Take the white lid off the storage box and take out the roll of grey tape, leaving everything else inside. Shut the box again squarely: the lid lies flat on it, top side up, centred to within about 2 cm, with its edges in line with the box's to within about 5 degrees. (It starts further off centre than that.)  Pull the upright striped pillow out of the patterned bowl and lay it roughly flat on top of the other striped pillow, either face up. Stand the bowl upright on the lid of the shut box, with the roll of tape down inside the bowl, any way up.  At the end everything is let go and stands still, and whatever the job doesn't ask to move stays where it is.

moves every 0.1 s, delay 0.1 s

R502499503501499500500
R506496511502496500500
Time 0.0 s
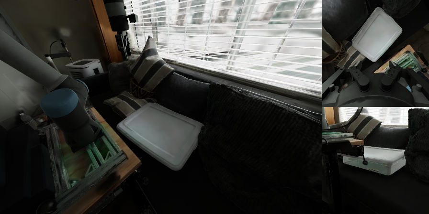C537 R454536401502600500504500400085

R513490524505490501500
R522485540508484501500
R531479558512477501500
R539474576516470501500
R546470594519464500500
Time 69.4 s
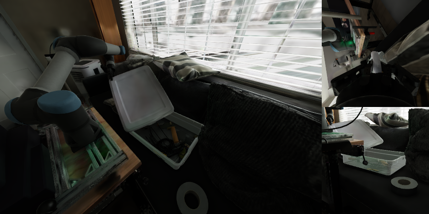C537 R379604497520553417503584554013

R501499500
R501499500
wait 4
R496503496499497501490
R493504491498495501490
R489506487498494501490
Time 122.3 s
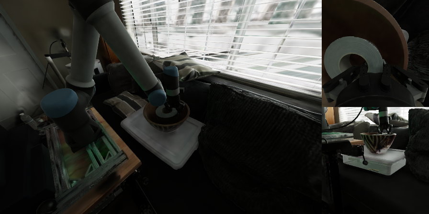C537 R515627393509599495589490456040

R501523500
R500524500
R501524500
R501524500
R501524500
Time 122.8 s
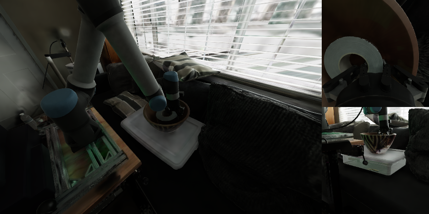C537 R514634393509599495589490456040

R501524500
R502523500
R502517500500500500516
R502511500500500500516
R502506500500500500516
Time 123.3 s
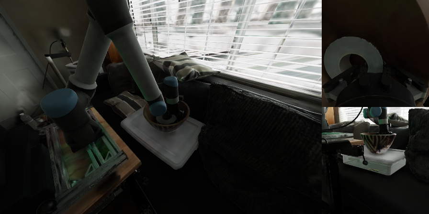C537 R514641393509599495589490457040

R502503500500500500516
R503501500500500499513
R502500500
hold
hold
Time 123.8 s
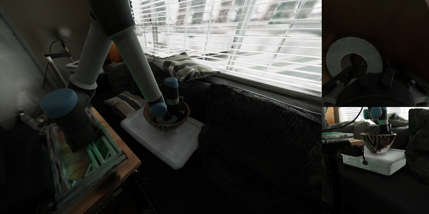C537 R514642393509599496590490457056

hold
hold
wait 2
R498476500
R496453501
R495430502
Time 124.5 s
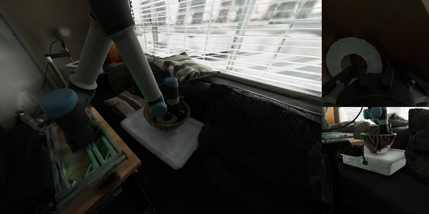C537 R515641393510599495589489457056

R494415502
R494430502
R493434505505502504500
R492438509510503508500
R491447514516505512505
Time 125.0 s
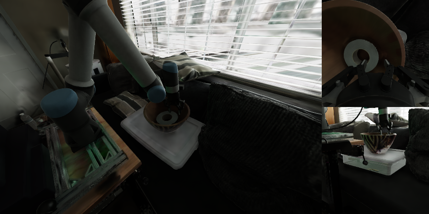C537 R514620394509600496589491456056

R491455517520507516505
R491462519523508518507
R491467521525508519507
R491469521526508519505
R491470522527509519505
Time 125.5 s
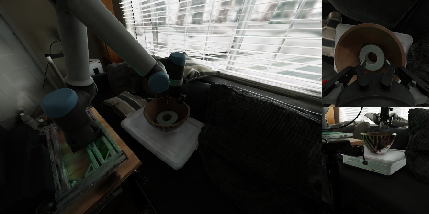C537 R511608399493598517586514451062

R491471522527509519505
R491471522527509519505
R492471522527509519505
R492471522526509519505
R492472521526509520505
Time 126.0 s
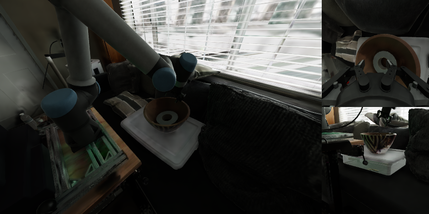C537 R508600405477587544576544452067

R492472521526508520505
R492472521527508520505
R492472521527509520505
R492473521527509520505
R493473521527509520505
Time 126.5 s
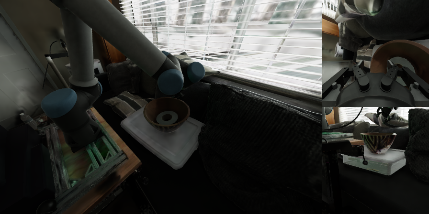C537 R505592412466565568560570463074

R493473521526509520505
R493472520526509520505
R494472520526509520505
R494472520526509520505
R494473520527509520505
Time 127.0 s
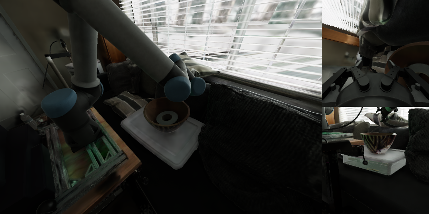C537 R503584418462536585541589481080

R494473520526509520505
R496479515520507515500
R499486510513505510500
R500492505507504506500
R500496503504502503500
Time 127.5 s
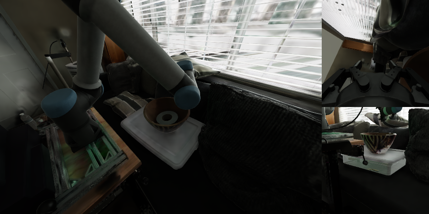C537 R501577423465509593524597500085

R500498501
hold
hold
hold
hold
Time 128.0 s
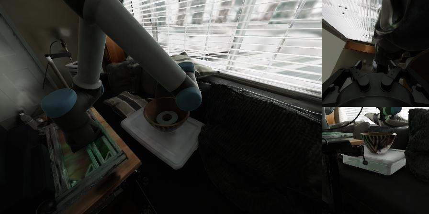C537 R501576424466505594523597503085

hold
R501499503
R501497510500502501500
R502494522501503502500
R503491536501506503500
R503487551502508503500
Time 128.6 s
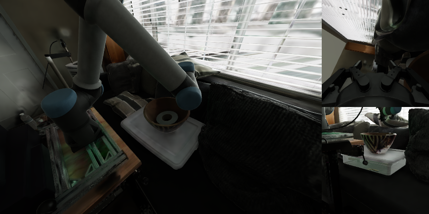C537 R501576426467505594522598503085

R502484565502510504500
R500481577502513505500
R498480586502515506500
R494481592502516507500
R490482596501518507500
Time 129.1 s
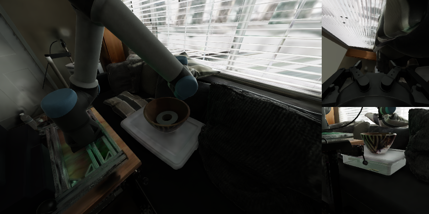C537 R503572446478501598517598503085

R486484597500519508500
R481487595498520508500
R476491592497520508500
R471494586495520507500
R467498579494520506500
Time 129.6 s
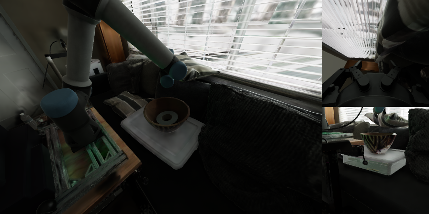C537 R499568475498501600509600499085

R463500571493520505500
R460502563492519504500
R459504554492518504500
R458505544491517503500
R459506535492515502500
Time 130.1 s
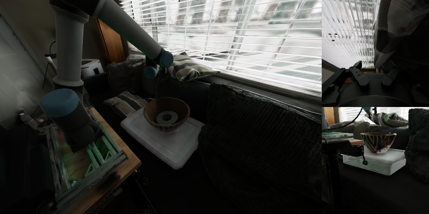C537 R489569496519509598502600491085

R462505527492514501500
R466505520493512501500
R472503514494509500500
R478502509496506500500
R485500505497504500500
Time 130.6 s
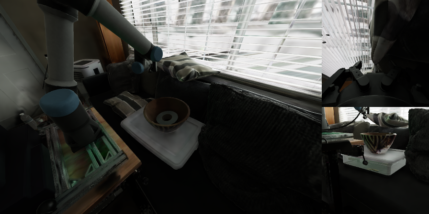C537 R479571504532517593498598483085

R490499503
R494498501
R496498501
R497497500
R498497500
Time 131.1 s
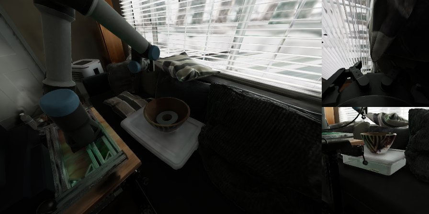C537 R477572505534519592497598481085

R498497500
R499498500
hold
hold
hold
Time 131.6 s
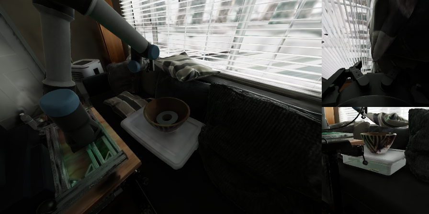C537 R476571505534519592498598481085

hold
R502502505502500499493
R505504511503500498493
R507505516504500498493
R509507519504500498490
R510507521504501498500
R511508522505501498500
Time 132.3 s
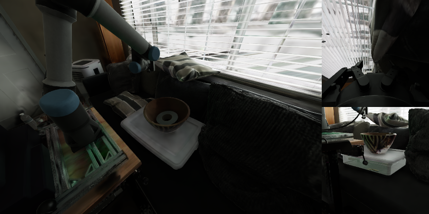C537 R477571508535515593500599484078

R509507518504501498500
R509507518504501498495
R509507519504501498500
R510507520504501498500
R510508522504501498490
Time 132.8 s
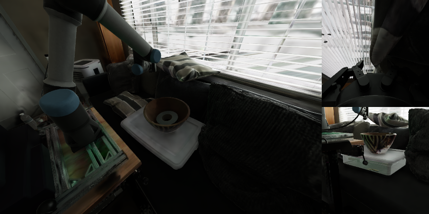C537 R480573514536510593502599488072

R511508522505500498500
R511508523505500498500
R509507518504500498500
R507506513503500499460
R504505508502501499460
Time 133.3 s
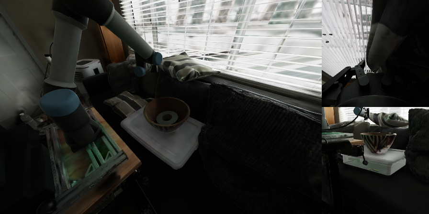C537 R483574520536505593505600493064

R503504505501501500460
R502503503
R501503502500500500460
R501502501500500500466
R501502501500500500475
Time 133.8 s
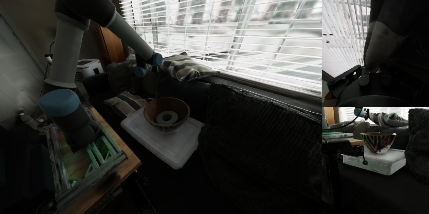C537 R483575521537504593505600494025

R501501500500500500475
R500501500500500500475
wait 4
R490485490
R481470481
R472455472
R466445466
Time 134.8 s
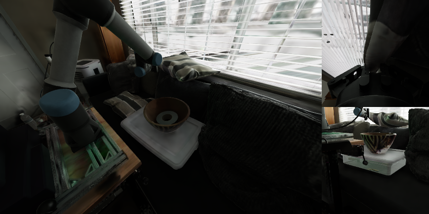C537 R482573520537504593505600494025

R462438463
R461435462
R469449471
R479463480
R487477488
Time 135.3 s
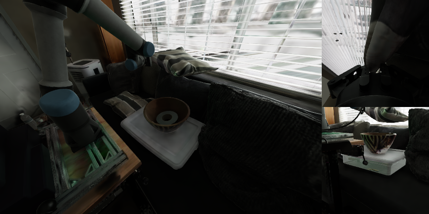C537 R472557510537504593505600493025

R493486494
R496491497
R498493499
R499494499
R499496500
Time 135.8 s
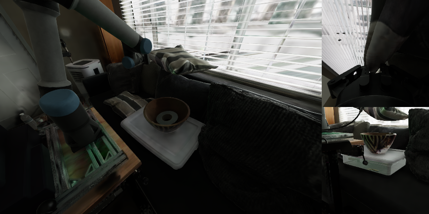C537 R469554508537504593505600494025

R500498500
hold
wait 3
R495502499500499501490
R481503495500495501490
R458505488500489501490
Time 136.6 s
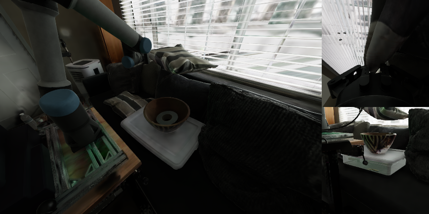C537 R469553508536504593506600494025

R431507479500482501490
R403510468501475502490
R378513455501468502490
R399511461501474502490
R384513450501471502490
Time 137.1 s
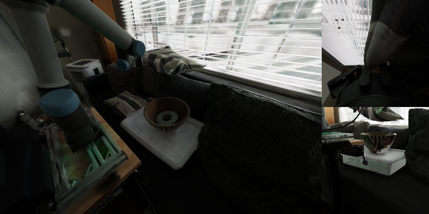C537 R447555501517504598505600495025

R372516438501468502490
R397513448501474502490
R382517436501470502490
R374519425501468502490
R399516438500475502490
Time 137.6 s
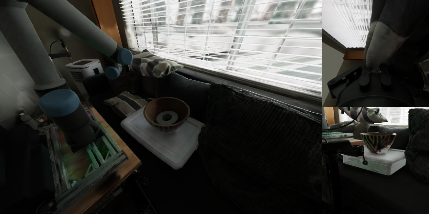C537 R412560485487503599504600498025

R392518429500473502490
R393519424500473502490
R416516440500479502490
R418516438500479502490
R429515444500482501490
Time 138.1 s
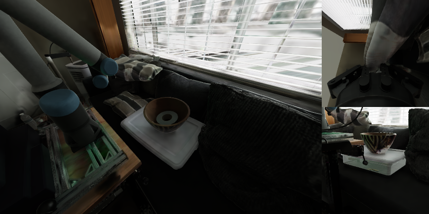C537 R380565465460502592503600499025

R442512453500485501490
R460509467500489501490
R475505479500493501490
R487503489500496501490
R494501495
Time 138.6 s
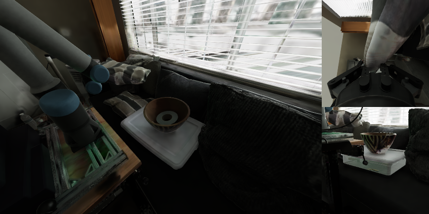C537 R364568452447501585502600500025

R498501498
hold
hold
hold
R501502501
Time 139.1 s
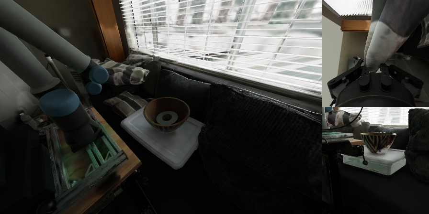C537 R363568451446501584502600500025

R502507502500497500490
R504516504500493500490
R506527506500488500490
R508539506501484501490
R510551503501480501490
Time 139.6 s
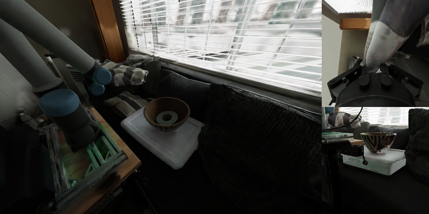C537 R364572452442501582501600500025

R510563498501478501490
R509572491501477501490
R507576485501477501490
R504575480501479502490
R502567478501482502490
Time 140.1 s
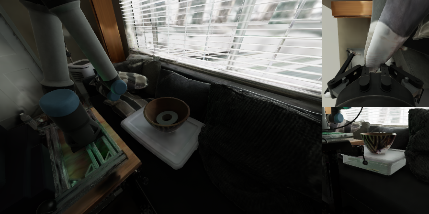C537 R367590451425500567500600501025

R500552481501487501490
R500535487501491501490
R500521492501495500490
R500511496
R500505499
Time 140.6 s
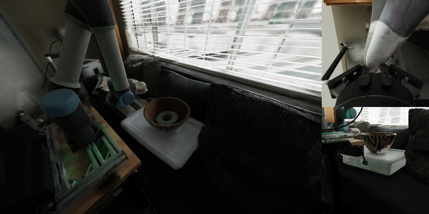C537 R367604446417498556499600502025

R500503500
hold
hold
hold
hold
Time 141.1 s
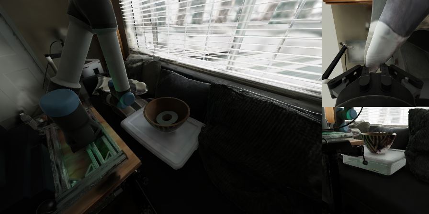C537 R367605446417498555499600502025

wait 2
R500505497
R502510495
R503516493
R503519492
R503521491
R503522491
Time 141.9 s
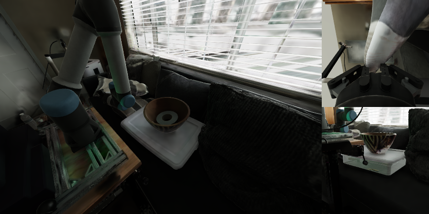C537 R367609445417498555499600502025

R504522491
R503518492
R502513494499500500540
R501508496499500500540
R501504498499500501540
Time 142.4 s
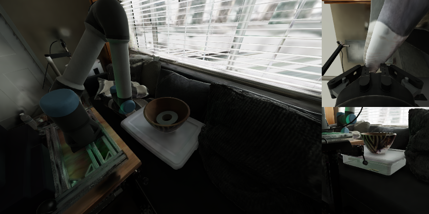C537 R368615442417498555499600502025

R501502499499501501540
R501501500500501501537
R501500500500501500521
R500500500500500500506
R500500500500500500505
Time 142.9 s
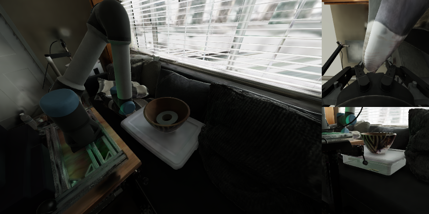C537 R368615442417498555499600502067

hold
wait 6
R505499497500500500507
R510497494500500500507
R515496490500500500507
R518496488500500500507
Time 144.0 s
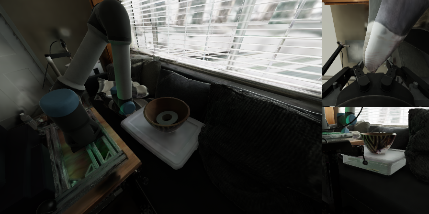C537 R369615441417498555498600502073

R520495487
R520495487
R516496490
R523485488
R530475485
